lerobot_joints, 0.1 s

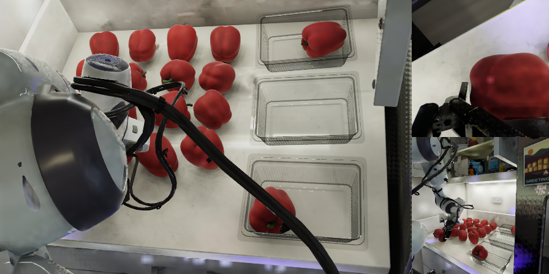R joints 14 10 3 -137 35 133 27, 416 214 30, -24 39 -89, 64 75 15, 87. Camera -34 -200 848, 57 18 -80, 1 -98 -21
{"j1.pos": 14.1, "j2.pos": 9.9, "j3.pos": 2.8, "j4.pos": -136.8, "j5.pos": 35.2, "j6.pos": 133.2, "j7.pos": 27.0, "grip.pos": 100}

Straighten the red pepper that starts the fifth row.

{"j1.pos": 12.7, "j2.pos": 6.2, "j3.pos": 1.8, "j4.pos": -135.1, "j5.pos": 31.8, "j6.pos": 128.1, "j7.pos": 28.8, "grip.pos": 100}
